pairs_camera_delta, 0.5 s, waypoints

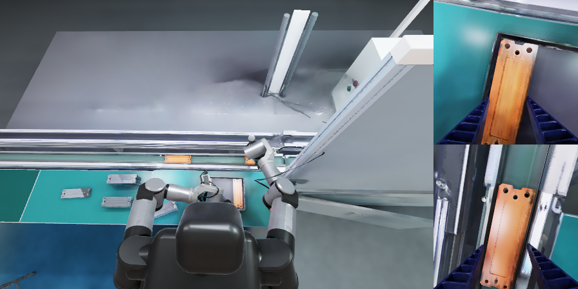R 258 96 1274, 27 23 93, 22 93 -30, 64. L -58 276 1177, -17 6 98, 97 -15 18, 56. Camera 1222, -2 -43 -90

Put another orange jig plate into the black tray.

R: position x=+1 y=+1 z=+5 rotation rx=+0.1 ry=-0.1 rz=-0.2 grip=+2 | L: position x=-2 y=+4 z=+9 rotation rx=+0.1 ry=-0.4 rz=-0.6 grip=-41
